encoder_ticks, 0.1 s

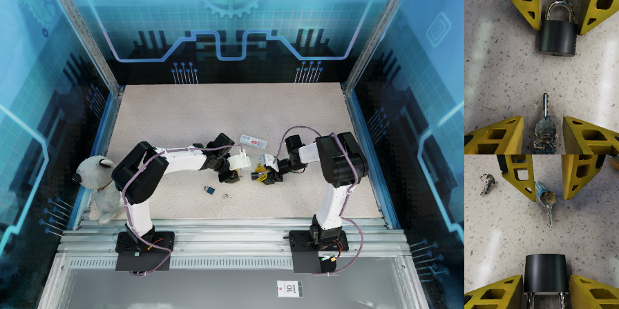R joints 11 109 43 -14 -58 -77, 258 -111 13, -7 85 -52, 100 7 -2, 31. L joints -44 107 60 -16 18 30, 257 -18 27, 8 -51 -85, -98 -18 2, 28. Camera -190 -7 946, 51 0 -86, -1 -100 -1
2171,3287,2539,1892,1390,1176,31,1548,3262,2728,1862,2256,2391,28

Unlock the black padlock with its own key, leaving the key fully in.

2171,3287,2539,1892,1389,1176,0,1543,3270,2738,1838,2246,2397,27
